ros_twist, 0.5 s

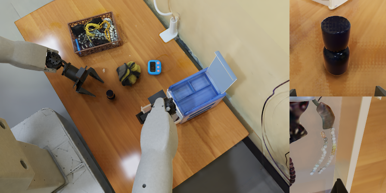R 572 -58 79, 19 28 -94, 5 95 30, 0. L 398 163 41, 42 -83 -37, -89 -45 0, 69. Camera 376 -255 1089, 15 25 -96, 82 -58 -2

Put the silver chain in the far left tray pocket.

right_twist: {linear: {x: 0.000, y: 0.000, z: 0.001}, angular: {x: 0.00, y: 0.00, z: 0.00}}
right_gripper: {position: 0.000}
left_twist: {linear: {x: 0.001, y: 0.001, z: -0.004}, angular: {x: 0.00, y: 0.00, z: 0.00}}
left_gripper: {position: 0.070}
